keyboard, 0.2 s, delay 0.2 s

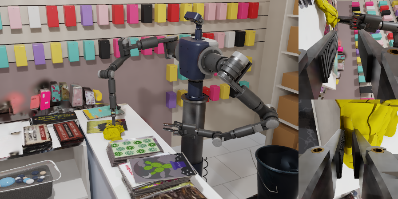R -242 837 1816, 3 98 -20, 14 -20 -97, 9. L 104 810 1706, -96 -5 28, 5 -100 -1, 24. Camera 922, 0 34 94, 100 0 0

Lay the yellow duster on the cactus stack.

R> d7 r36 s3 k2 e3 x9 L> z2
